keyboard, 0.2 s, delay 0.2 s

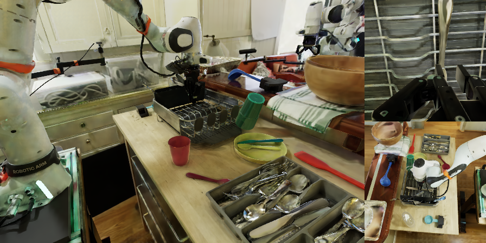R 33 308 859, 0 100 -1, -45 0 89, 21. Camera 428, -2 44 90, 100 5 0

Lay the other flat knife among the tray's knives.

> f10 x1
